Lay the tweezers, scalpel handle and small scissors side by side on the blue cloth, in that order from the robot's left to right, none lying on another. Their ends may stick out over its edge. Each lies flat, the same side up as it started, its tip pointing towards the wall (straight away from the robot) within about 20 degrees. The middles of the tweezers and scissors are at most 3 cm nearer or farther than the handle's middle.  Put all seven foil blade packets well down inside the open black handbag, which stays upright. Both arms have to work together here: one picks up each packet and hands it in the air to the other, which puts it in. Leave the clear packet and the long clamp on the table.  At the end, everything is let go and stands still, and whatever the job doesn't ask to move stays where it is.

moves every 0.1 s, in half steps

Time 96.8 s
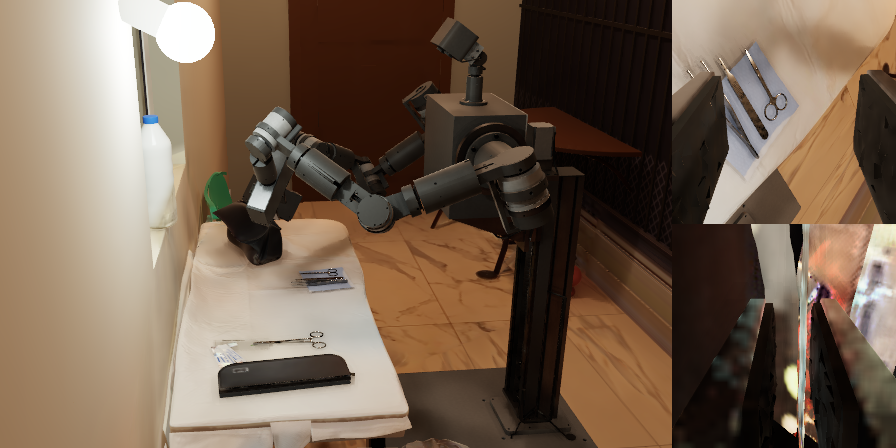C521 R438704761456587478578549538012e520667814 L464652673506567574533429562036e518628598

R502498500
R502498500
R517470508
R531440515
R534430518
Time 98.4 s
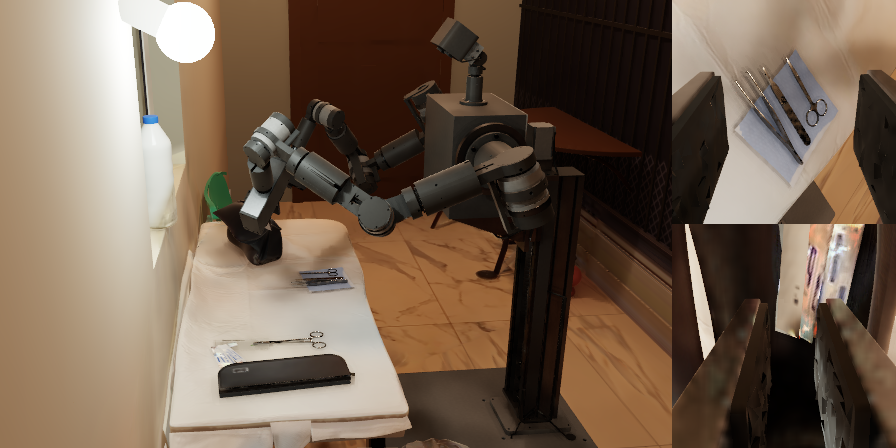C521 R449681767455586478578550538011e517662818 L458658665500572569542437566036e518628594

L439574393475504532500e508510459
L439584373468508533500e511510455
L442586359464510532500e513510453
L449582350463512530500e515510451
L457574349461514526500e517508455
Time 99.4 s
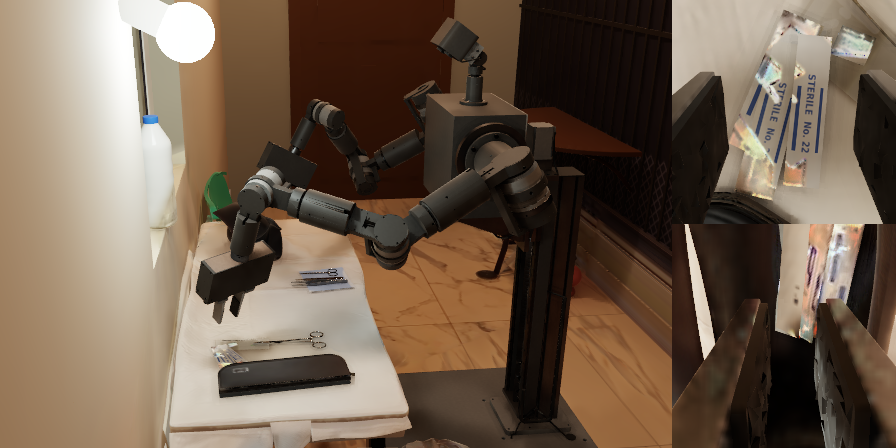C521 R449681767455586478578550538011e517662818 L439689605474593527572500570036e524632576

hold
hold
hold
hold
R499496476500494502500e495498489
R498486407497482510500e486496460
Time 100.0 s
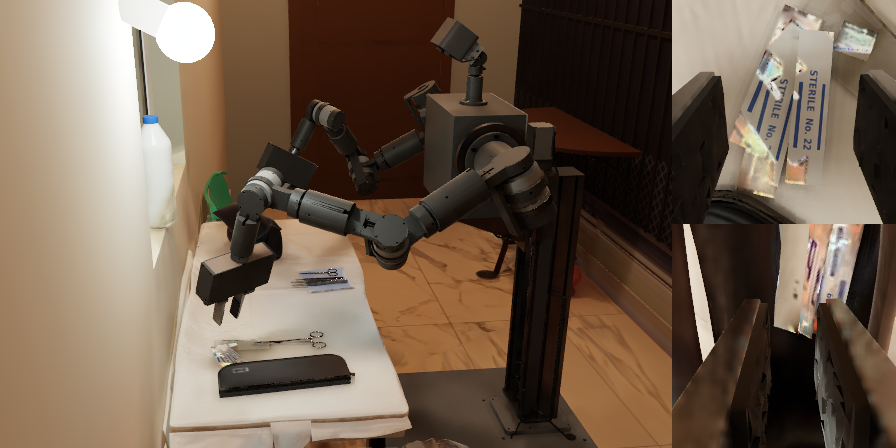C521 R449681762455586476576551540011e516662814 L439690605475593527572500570036e524632576

R504472323492466517500e478492423
R523454257490454523500e473486393
R553436224487446529500e477478375
R583424223487442531500e487472374
R602424251487448529500e498468383
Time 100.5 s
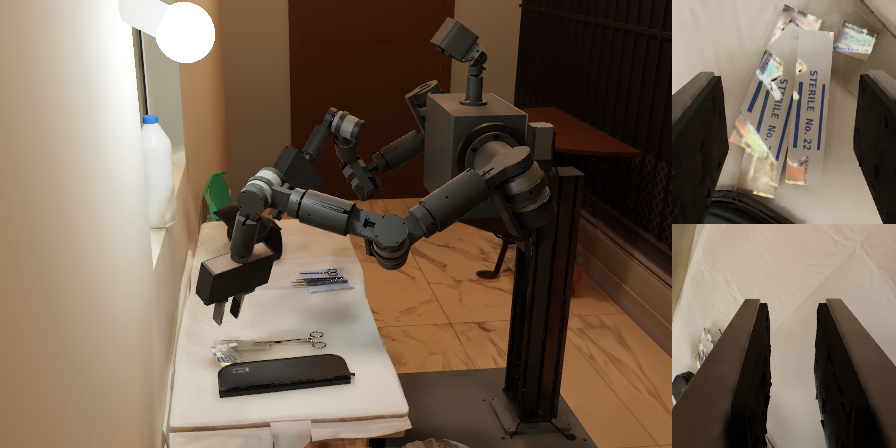C521 R461666698453571447539570560011e511657789 L439690605475593527572500570036e524632576

R600436307489458525500e504472408
R570460385494474515500e506482444
R529484457497490506500e502492478
R505496492
hold
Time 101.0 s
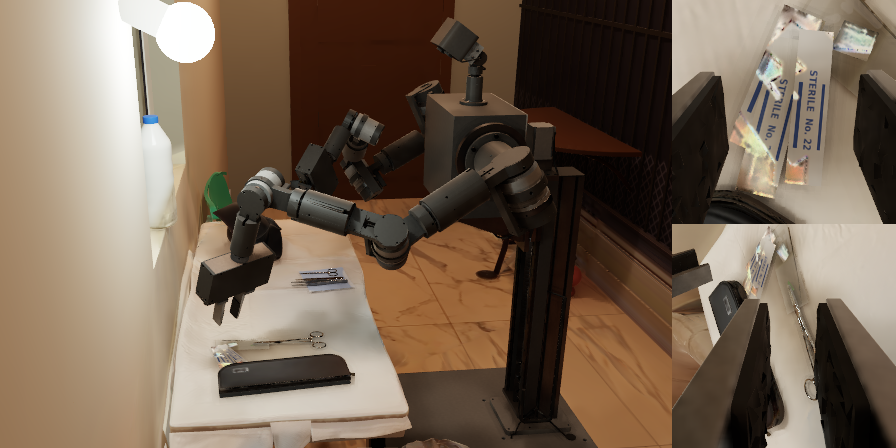C521 R473659677456564437522576562011e512654777 L439690605475593527572500570036e524633577

hold
hold
L499546506490502499500e499518512
L502628522470508499500e496552540
L509642533466512500500e497558546
L508572521484508500500e500532524
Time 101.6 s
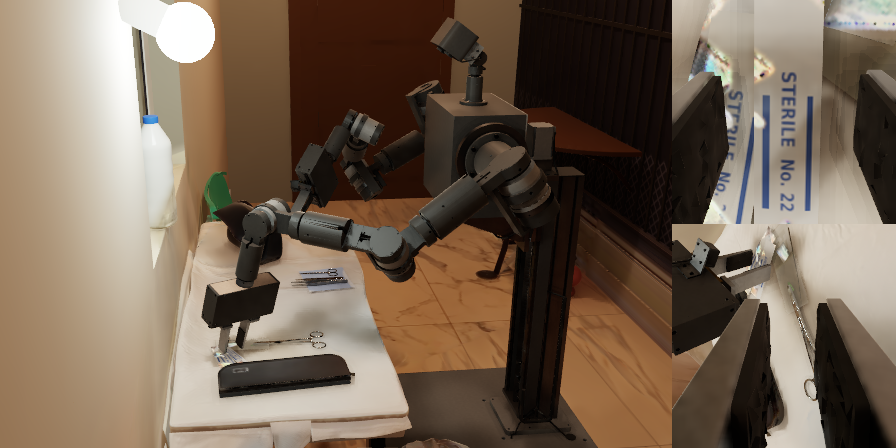C521 R473659677456564437522576562011e512654777 L441712610476597511576511564036e524640582

L502516502
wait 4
L500502500
L500504500
hold
L498504500
L498504500
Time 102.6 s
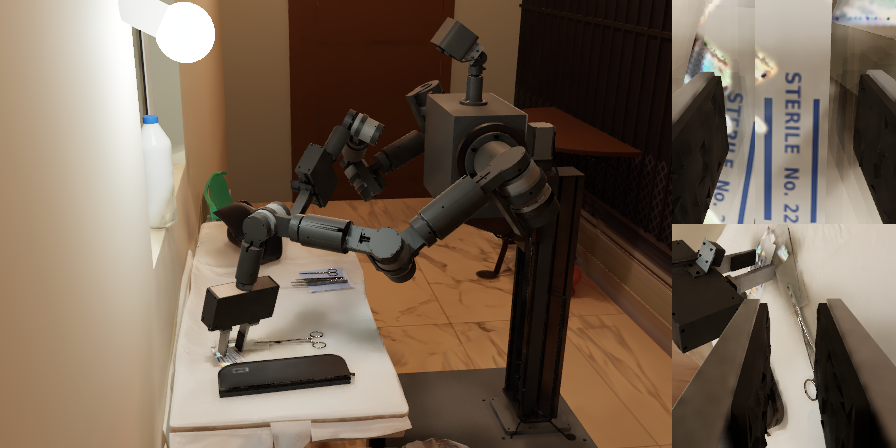C521 R473659677456564437522576562011e512654777 L440712609476597511576511564036e524641583

L500504500
L500506500
L500506500
L500504500
L500504500
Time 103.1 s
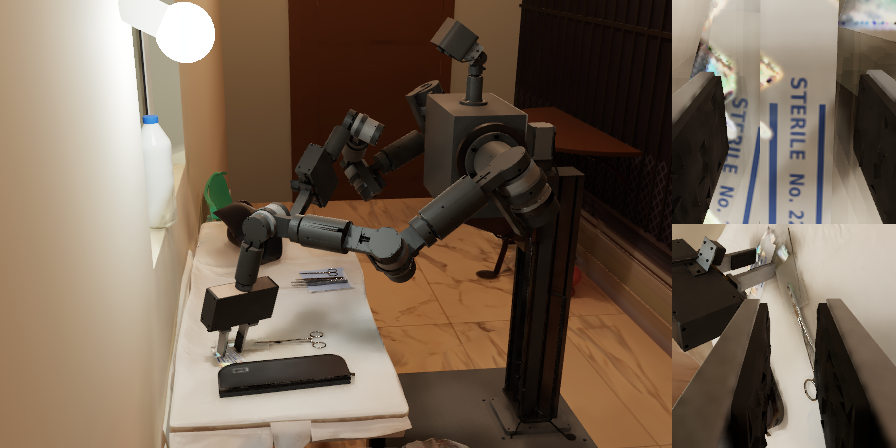C521 R473659677456564437522576562011e512654777 L440712609476596511576512564036e524641583

L500506500
L500506500
L500506500
L500500500
L500500500
L500500500
L502498500
L502496500
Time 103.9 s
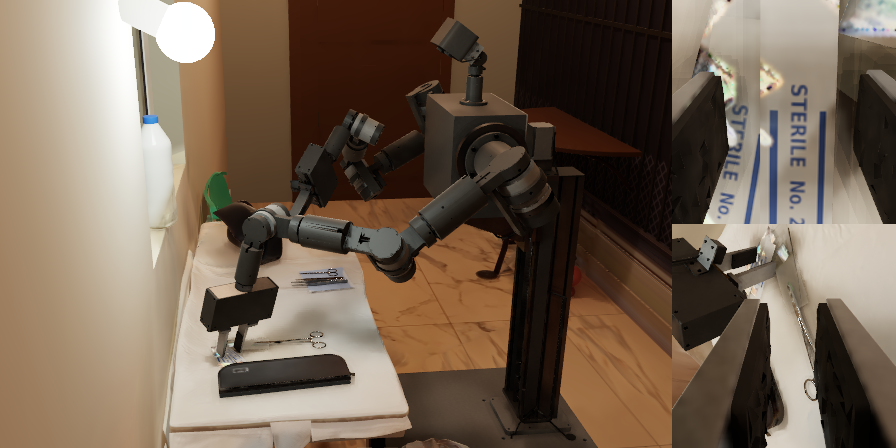C521 R473659677456564437522576562011e512654777 L439713609475596512576512564036e524641583

hold
hold
R500500500500500500519 L502502500500500500495
R500500500500500500519 L502504500500500500495
R500500500500500500506 L500504500500500500494
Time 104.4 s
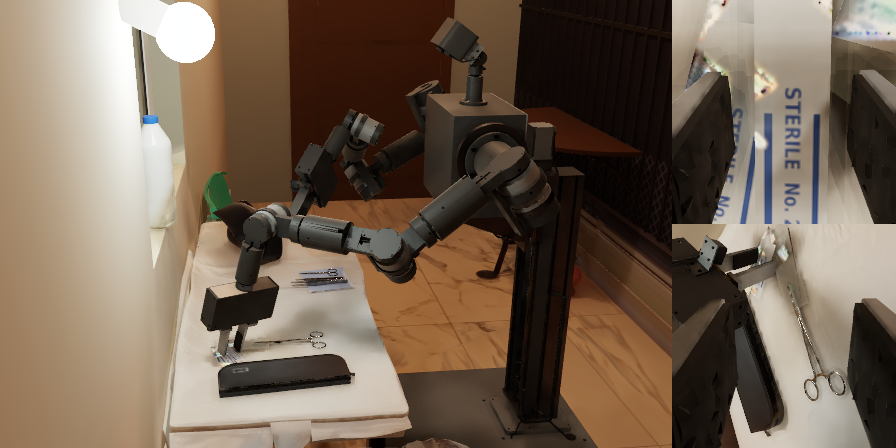C521 R473659677456564437522576562030e512654777 L440713610475596512576512564031e524641583

L500500500500500500494
L500500500500500500494
L500500500500500500494
L500500500500500500494
L500500500500500500494
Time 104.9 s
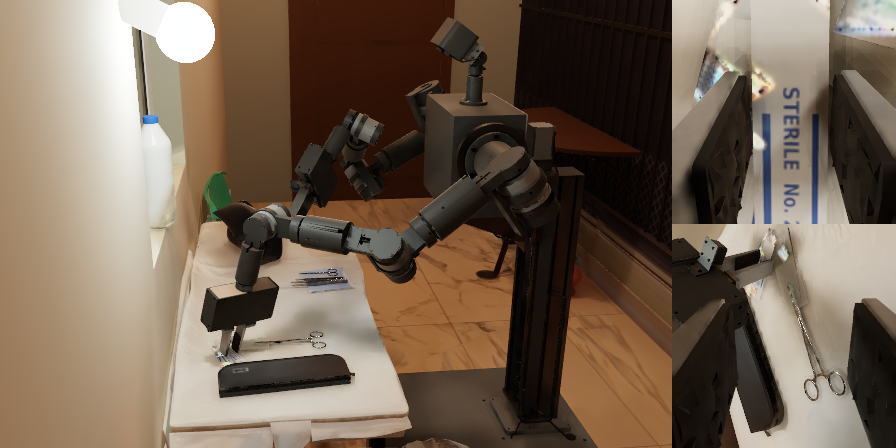C521 R473659677456564437522576562030e512654777 L440713609475596511576512564021e524641583

L500500500500500500494
L500500500500500500495
L500500500500500500495
L501474506500500500495
L503448510500500500507
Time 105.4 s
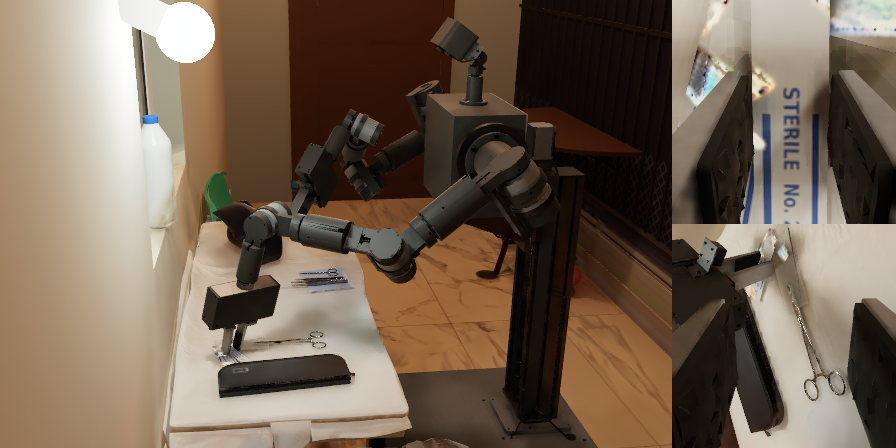C521 R473659677456564437522576562030e512654777 L440710610476596511576511564020e524641583

L514446540511494491500
L521450565522486486500
L524450575526484485500
L527452573524484482500
L525450573524484482500
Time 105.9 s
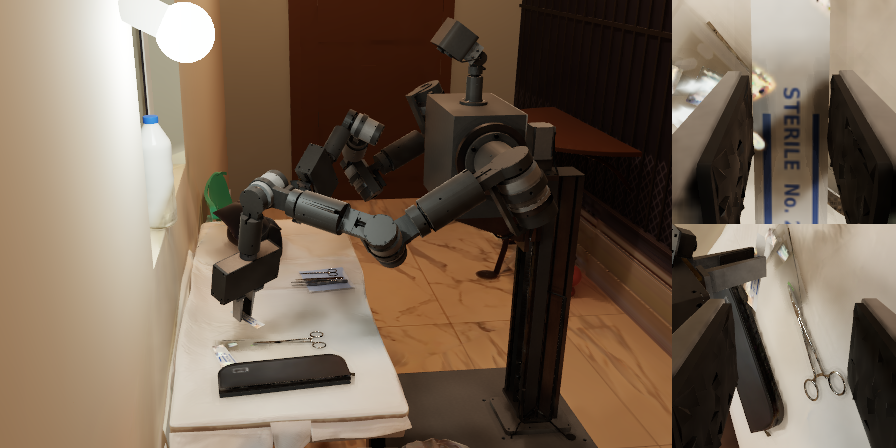C521 R473659677456564437522576562030e512654777 L446697626486595527566489574020e521635587

L524452575526484483500
L525452573526484483500
L527452573526484483500
L527452573526484483500e497506526
L525452573524486482500e497510528
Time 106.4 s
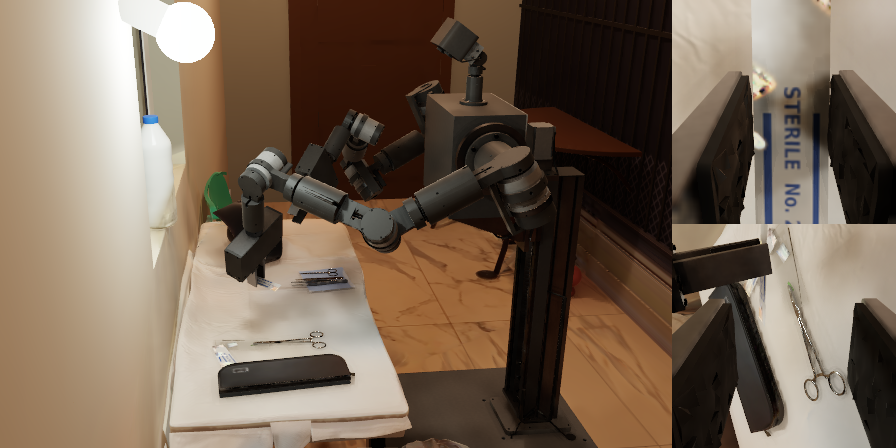C521 R473659677456564437522576562030e512654777 L453683648496587550548458577020e519634593

L524452575524486482500
L526452575526484485500
L525450573526484485500
L525452573524484482500
L525452573526484483500
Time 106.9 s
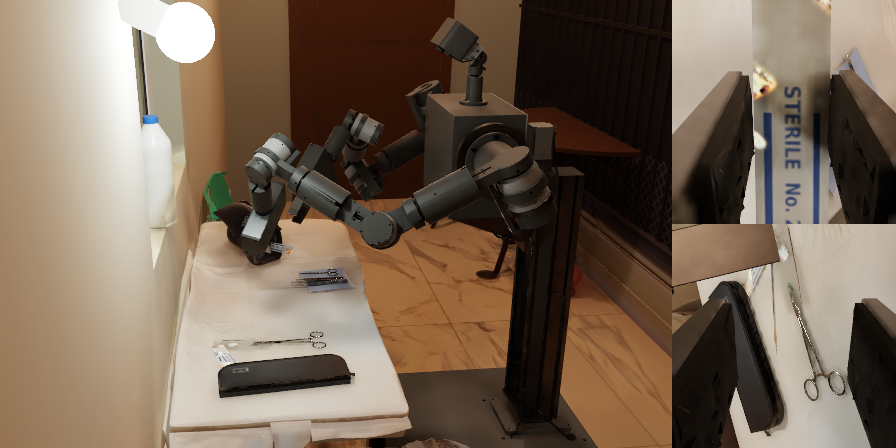C521 R473659677456564437522576562030e512654777 L459670665499575566530437572020e519637597

L527454573526486485500
L524454561513492491500
L519452552
L512460537
L509470527
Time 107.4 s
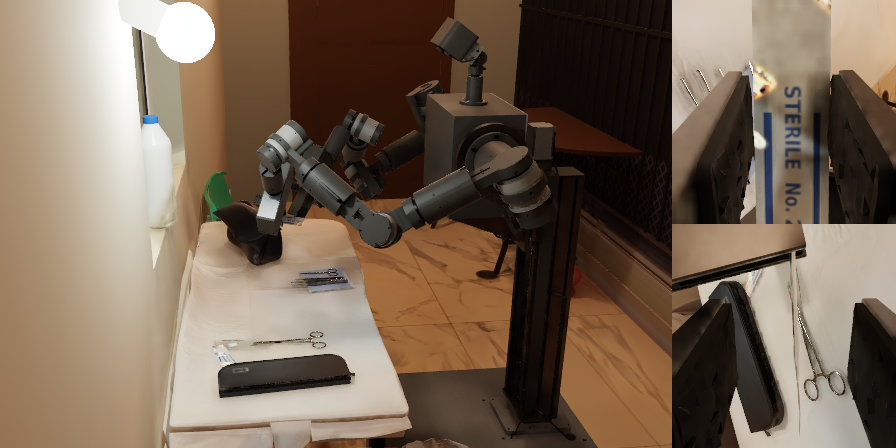C521 R473659677456564437522576562030e512654777 L464660679500569573522429567020e519639602

L505486513
hold
hold
hold
R500500500500500500470
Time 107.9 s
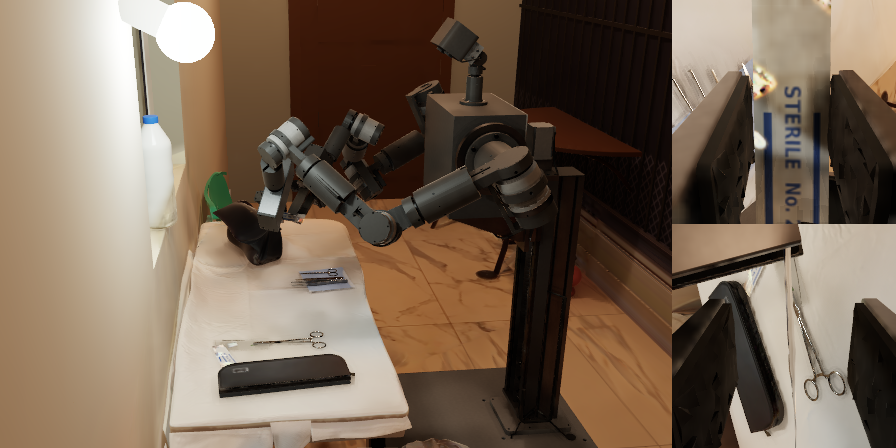C521 R473659677456564437522576562019e512654777 L464659680500569573522429567020e519638603

R500500500500500500470
R500500500500500500492
hold
hold
hold
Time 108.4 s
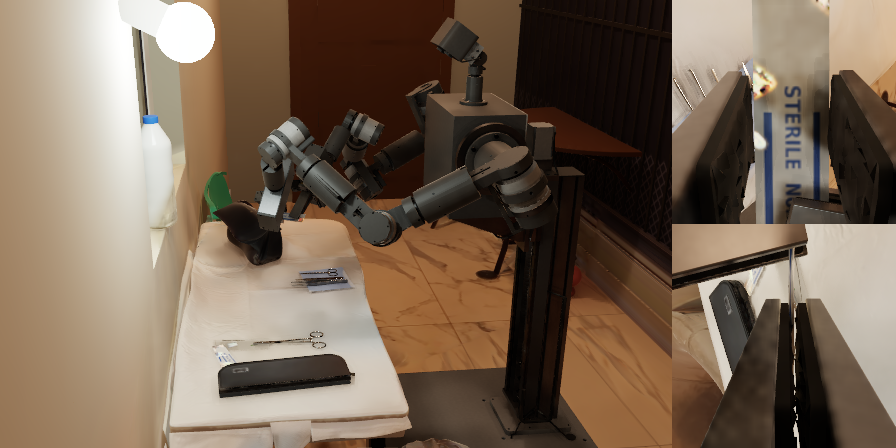C521 R473659677456564437521576562000e512654777 L464659680500569573522429567021e519638603

L500498500502500500515
L500498500502500500515
L495480487500500500505
L491460475
L494470483
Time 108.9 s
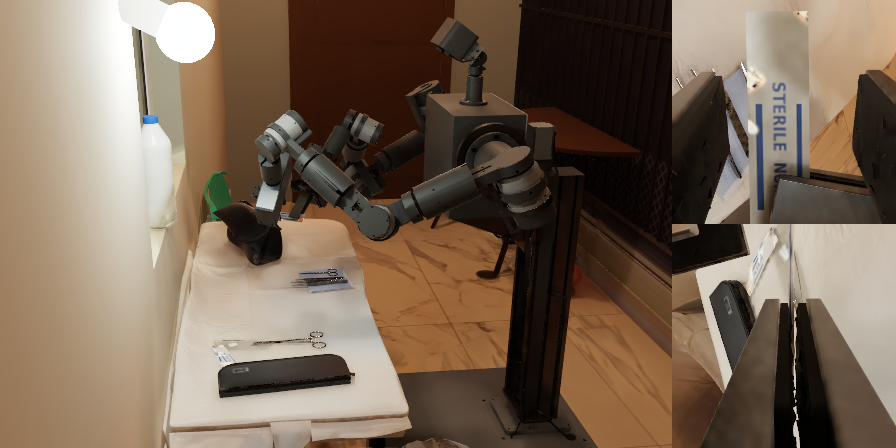C521 R473659677456564437522576562001e512654777 L463654677499569573523429567035e518634602

L498490496
hold
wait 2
R490506521502506498500e499502510
R463520581505518488500e494510536
R436536654508534477500e493518570
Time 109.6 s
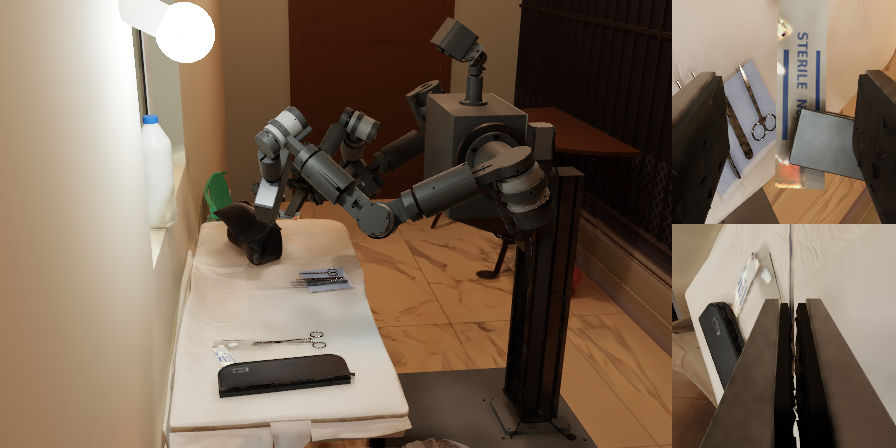C521 R468661689454568443531573561001e511655783 L463652677499569573523429567035e518633602

R427546718511548471500e494520596
R439548753513554469500e501522611
R462542764513556471500e508518611
R489532744513552475500e515512604
R506520696510540481500e516506582
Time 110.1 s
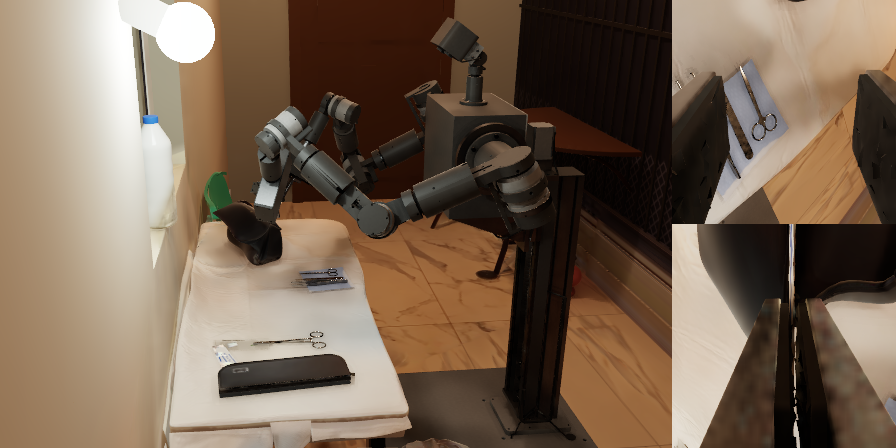C521 R457672751454584473573554542001e512659808 L463652677499569573523429567035e518633602

R510510620507524489500e511502549
R505504545502510496500e504500519
R501500508
hold
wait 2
R493510493e502502498
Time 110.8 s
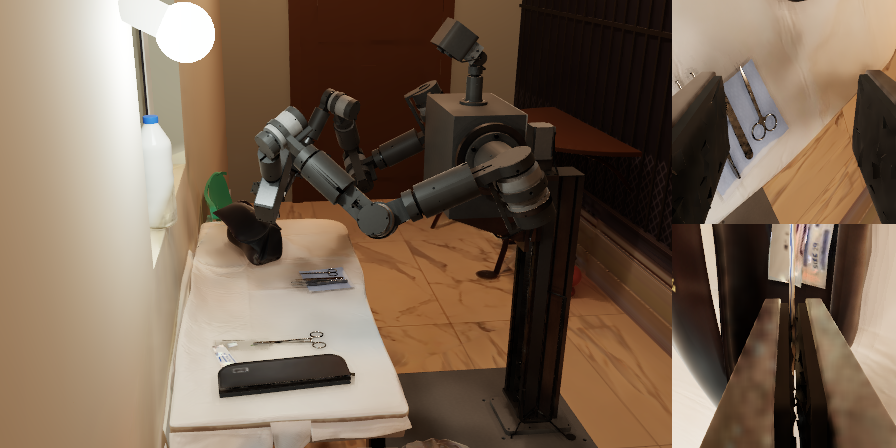C521 R458673762455586478578550538001e514660813 L463652677499569573523429567035e518633602

R472538481498500498500e508512497
R451574469e517522496
R441600468e521528494
R442610474e523530492
R454598483502500500500e521526494
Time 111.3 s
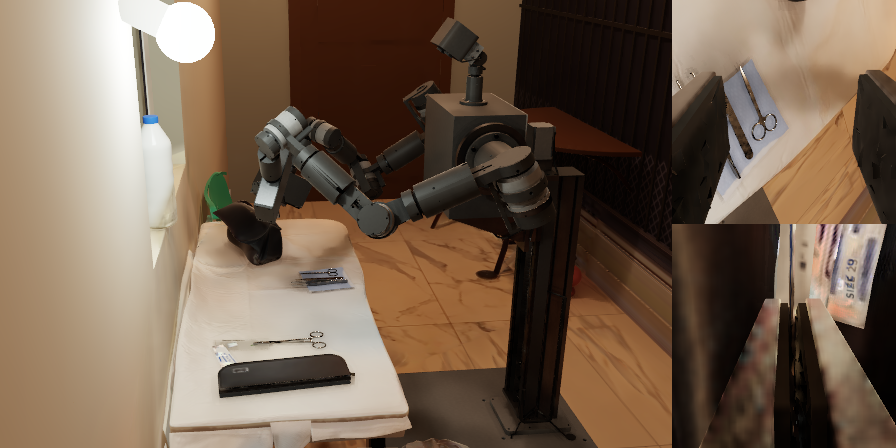C521 R445694755456587478579550537001e518665812 L463652677499569573523429567035e518633602

R473566491e515516495
R490526497e506508499
R498504500
hold
hold
hold
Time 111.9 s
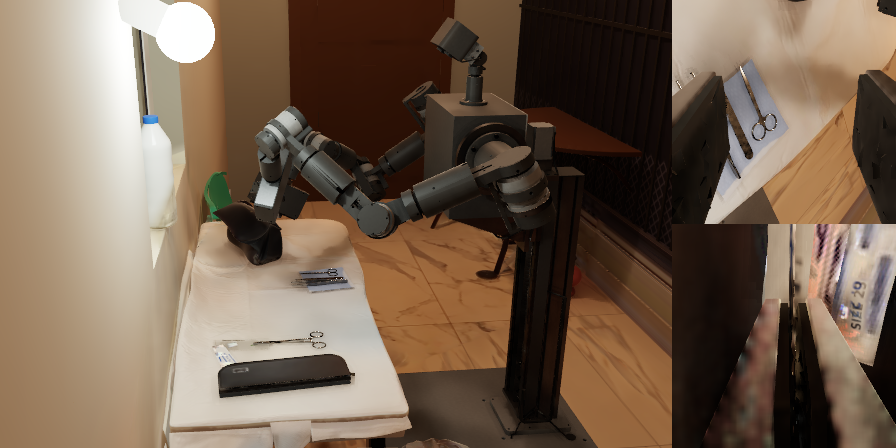C521 R443700755456587478578549538001e519667812 L463652677499569573523429567035e518633602

R500500500500500502514
R502500500500500502510
R502500500
R502496500
R521460510
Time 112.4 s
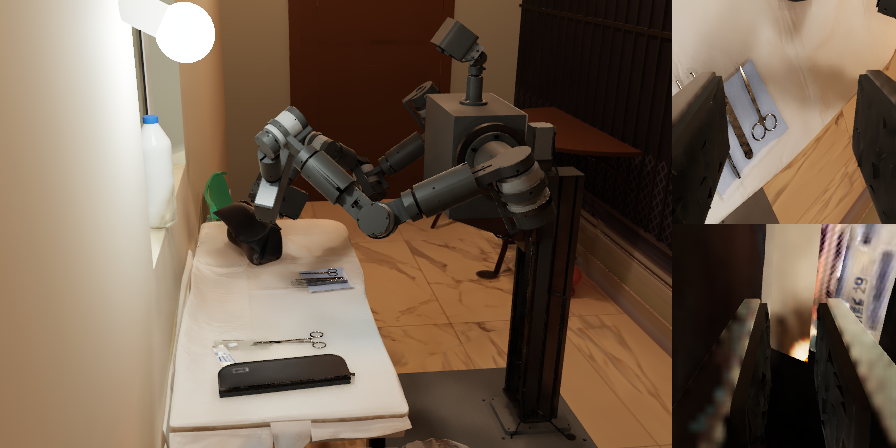C521 R444699754455587478578550538011e519667812 L463652677499569573523429567035e518633602

R538426520
R544412523
R544412523
R525450513
R506486505
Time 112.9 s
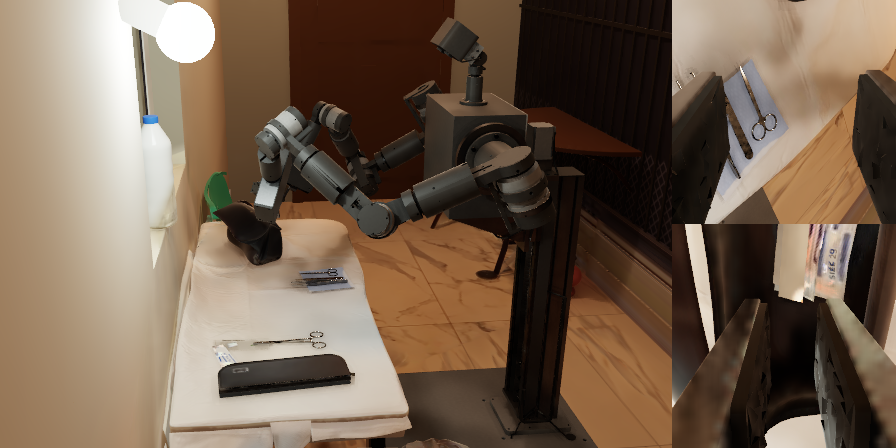C521 R453681759455586478578551538011e516662814 L463652677499569573523429567035e518633602

hold
hold
L496502496e500498500
L489510487498502504500e500496496
L479522474493504511500e499496490
L468532460490506517500e500496484
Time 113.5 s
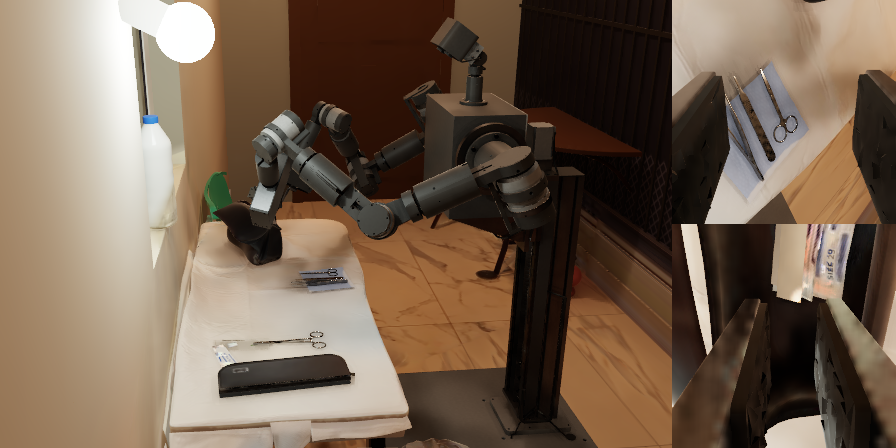C521 R453681759455586478578550538011e516662814 L460656673498571571529433568035e518633600

L461538448488508519500e500496480
L457546433486508521500e502494476
L454550421481510524500e503496472
L453554411479514526500e503494472
L454558401477516526500e503492470
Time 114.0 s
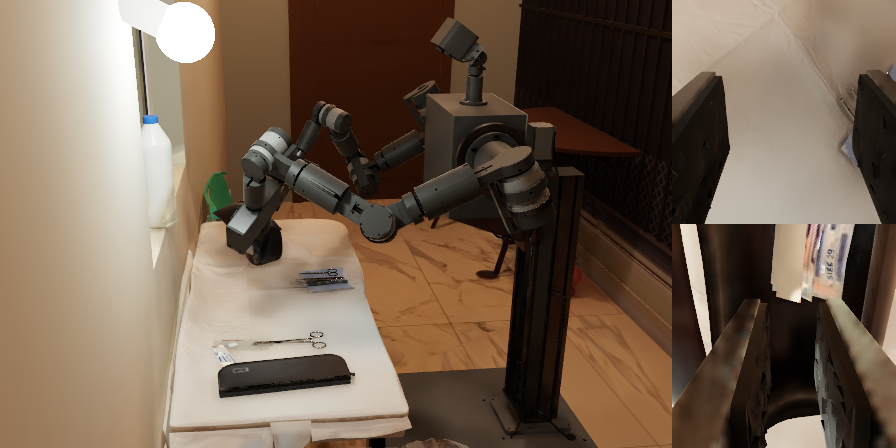C521 R453681759455586478578550538011e516662814 L449670654489580560550453572035e519632594

L457556393475516524500e505492468
L461554387473516523500e505492468
L466552386474518521500e507494469
L472548384474518519500e507492473
L479542389474516515500e507492473
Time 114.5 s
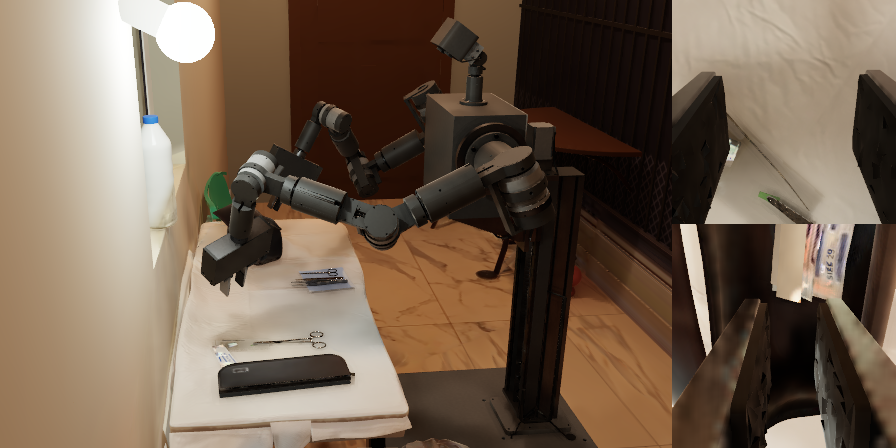C521 R453681759455586478578550538011e516662814 L440683624480589542570482569035e520630586

L486538398477516512500e506492477
L491530411479516510500e504492480
L494522425483512508500e504494484
L496516445487508505500e503496488
L497510468492506503500e500494496
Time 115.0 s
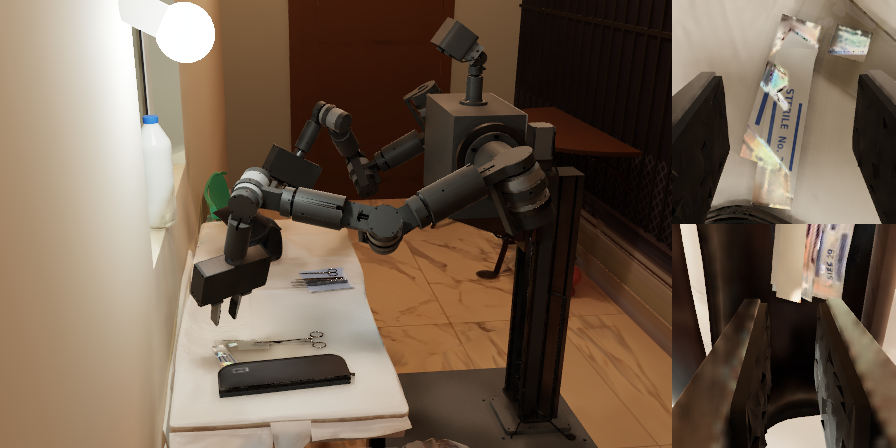C521 R453681759455586478578550538011e516662814 L438690605478593530578498562035e522628581

L499502488e500498498
hold
hold
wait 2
R494492463498492502500e492494483
R481470369489474509500e476484439
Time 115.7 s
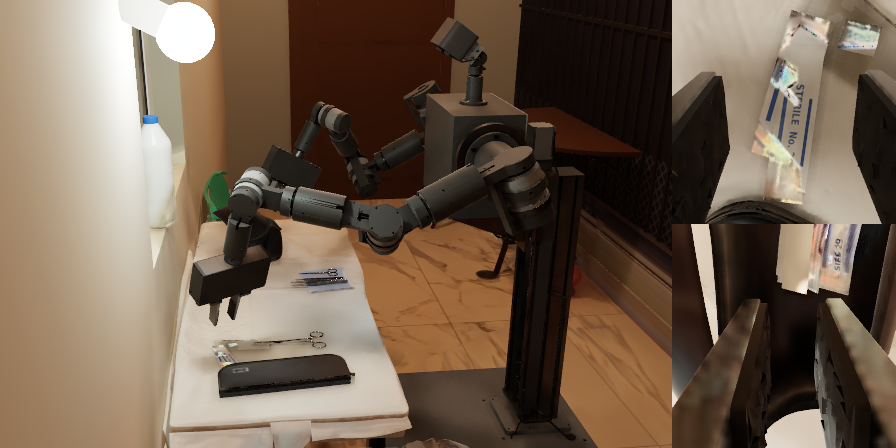C521 R451680753455585474575552540011e515661809 L438690604477593530579500561035e522628581

R480438265482452520500e465470392
R501408202477440528500e466454360
R530394195479440532500e479444355
R551402242483450530500e493446377
R545432336490468521500e500462422
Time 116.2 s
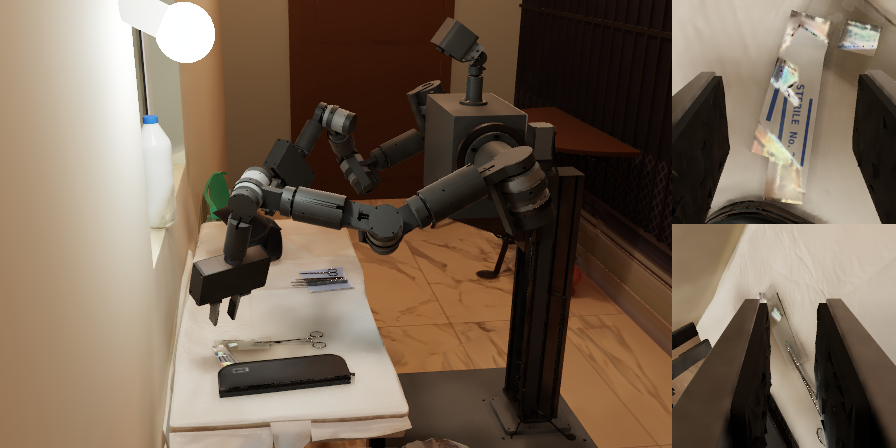C521 R456658684457567439536574557011e509651780 L438690604477593530579500561035e522628581

R521472438497486508500e501484468
R505494488
hold
hold
hold
L505530494498504500500e500508502
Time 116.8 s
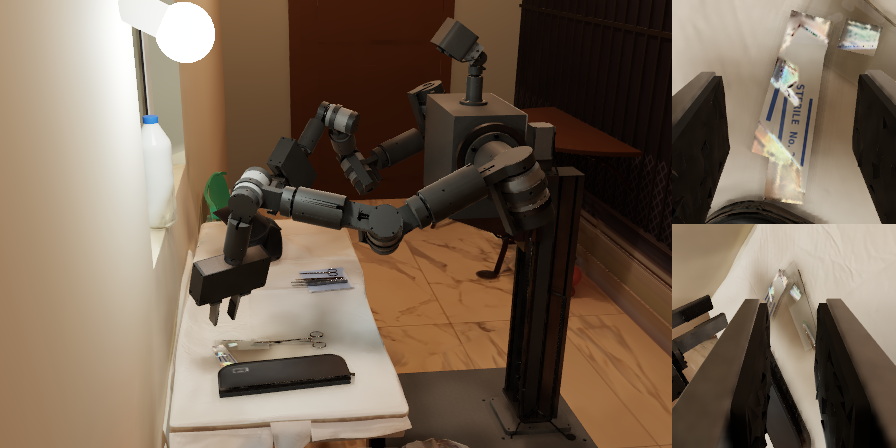C521 R458656680458566438532575558011e509649776 L437690604477593529579500561035e522629581

L516590478492514497500e506532501
L530636467486522497500e510550503
L529614473488518497500e510544501
L515552488496508498500e504520500
L502510496
